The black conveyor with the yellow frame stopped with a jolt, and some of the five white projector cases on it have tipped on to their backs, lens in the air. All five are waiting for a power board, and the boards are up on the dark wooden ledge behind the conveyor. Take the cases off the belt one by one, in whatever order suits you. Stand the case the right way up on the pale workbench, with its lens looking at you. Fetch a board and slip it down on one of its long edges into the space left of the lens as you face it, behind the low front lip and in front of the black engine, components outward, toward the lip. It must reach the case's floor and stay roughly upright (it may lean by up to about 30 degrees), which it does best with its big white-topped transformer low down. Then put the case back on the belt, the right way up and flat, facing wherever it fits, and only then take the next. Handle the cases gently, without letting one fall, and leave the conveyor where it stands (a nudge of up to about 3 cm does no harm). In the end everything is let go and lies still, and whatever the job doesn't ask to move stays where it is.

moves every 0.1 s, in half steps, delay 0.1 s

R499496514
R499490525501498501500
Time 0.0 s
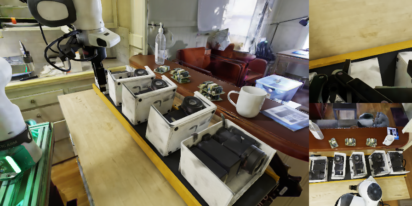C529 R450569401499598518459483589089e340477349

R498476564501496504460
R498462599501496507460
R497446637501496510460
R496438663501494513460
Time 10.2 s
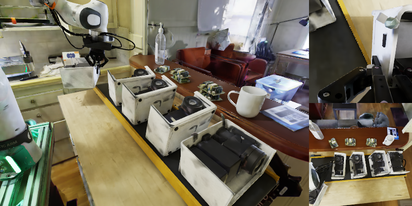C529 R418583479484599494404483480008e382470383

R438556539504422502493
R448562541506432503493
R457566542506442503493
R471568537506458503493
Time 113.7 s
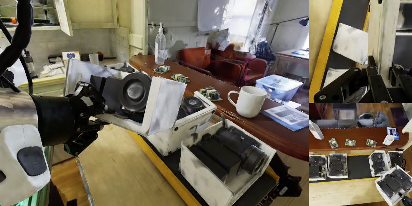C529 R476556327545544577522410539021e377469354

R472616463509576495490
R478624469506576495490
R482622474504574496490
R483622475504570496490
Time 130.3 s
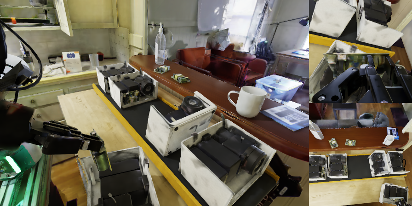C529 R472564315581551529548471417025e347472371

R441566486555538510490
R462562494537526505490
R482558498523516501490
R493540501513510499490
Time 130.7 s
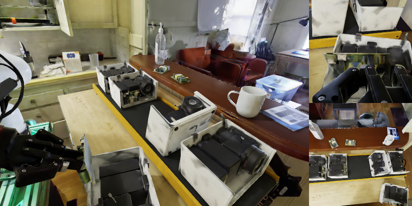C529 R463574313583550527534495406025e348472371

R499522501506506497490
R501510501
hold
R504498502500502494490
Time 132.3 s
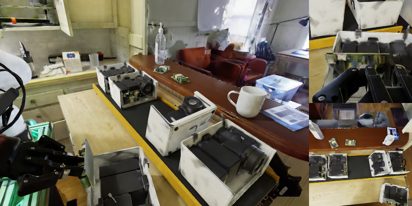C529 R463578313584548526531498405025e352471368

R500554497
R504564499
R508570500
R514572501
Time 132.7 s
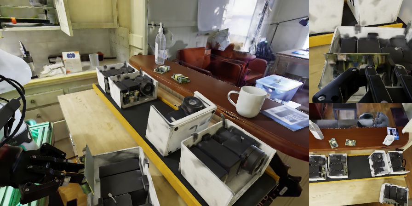C529 R462584313585546525530498404025e357469364

R518574500
R521574497
R522574494
R519572494
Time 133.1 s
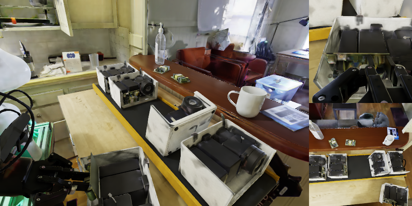C529 R464593315586545525529498404025e368468357

R515568492
R512562492
R509556492
R507544493
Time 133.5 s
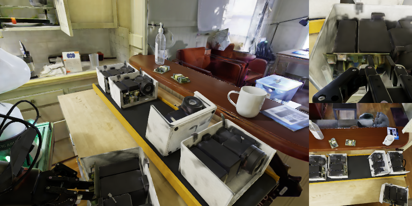C529 R465602314585545525529498404025e380469352

R506536495
R504526496
R504518496
R504512499
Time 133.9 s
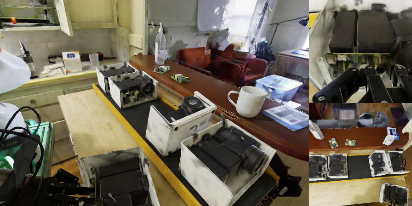C529 R465606314585546526530498405025e386470349

R506506497
R506504500
R506504500
R506504500
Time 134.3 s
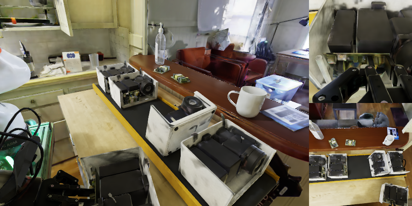C529 R465607314585546526530498405025e387471348

R506504500
R503504500
hold
hold
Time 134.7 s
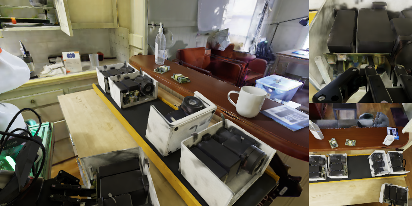C529 R465607314584547526531498405025e388471348

hold
hold
hold
R500500500501500501514
R500500500501500501507
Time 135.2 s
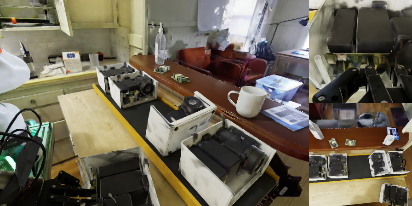C529 R465607314584547526531498405025e388471348

R500500500501500501507
hold
hold
hold
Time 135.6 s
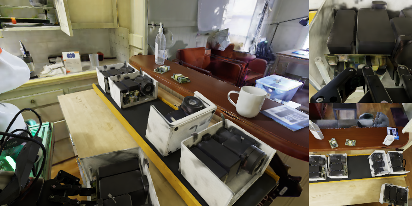C529 R466607314584547526531498405031e388471348

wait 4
R492492500
R485482498
R472460493499498501500
R464438487496496501500
R477420486486484505500
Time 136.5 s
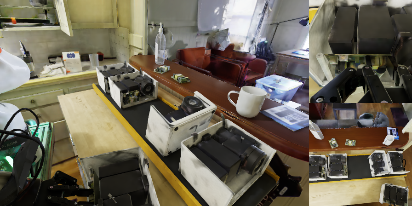C529 R463607313582550528532499405031e386470349

R493410490477474510500
R526410496464458517500
R551416500458446522500
R573426507451436526500
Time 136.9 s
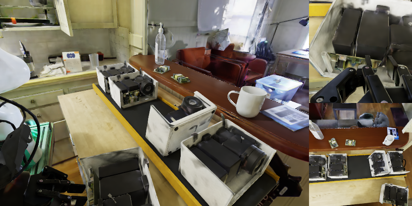C529 R463597310573560534547491412031e374468354

R587440510448430528500
R598452514445428531500
R603462512444424534500
R606470510447422537500
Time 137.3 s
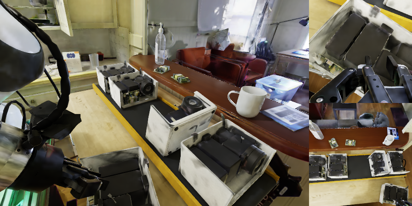C529 R475586312550579536576479439031e373468358

R607478506451418539500
R602492505455418543500
R593502502455418546500
R579516498452420548500
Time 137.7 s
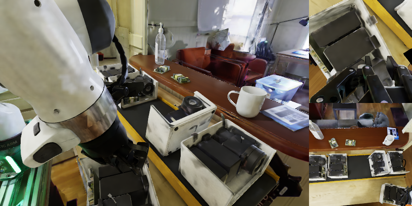C529 R491579314523594525596482481031e384469358

R571526498449422551500
R551544497458438546500
R533560495468452539500
R510564491483470529500
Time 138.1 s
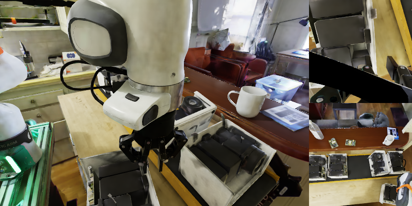C529 R502581315498600502598502519031e399472357

R494562487493484519500
R486542488499492514500
R486524491501494510500
R489510491501496507500
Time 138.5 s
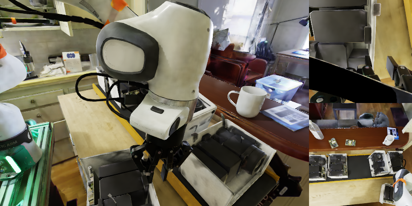C529 R504589315490599496596511526031e407475357

R488506492501496507500
R488508492503496506500
R486510494501496507500
R486510494503496506500
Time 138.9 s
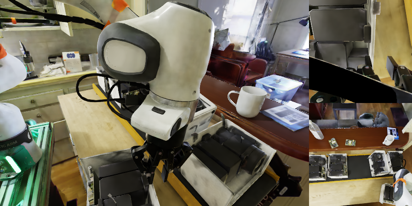C529 R504589314490599495596511526031e407475357

R489506497503496506500
R493502498
hold
hold
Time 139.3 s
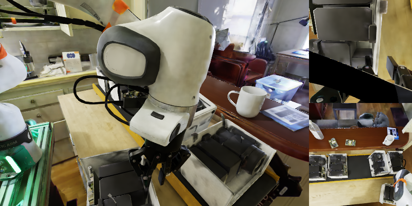C529 R502590313487599496595514528031e408476356

R501498504
R501500504
hold
hold
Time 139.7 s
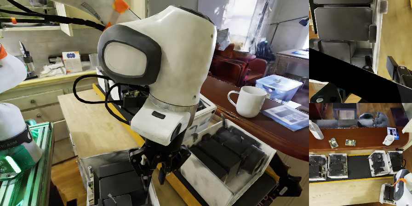C529 R503590313487599496595514528031e408476356

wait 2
R499522499
R497542500500498500500
R496562498
R494574497
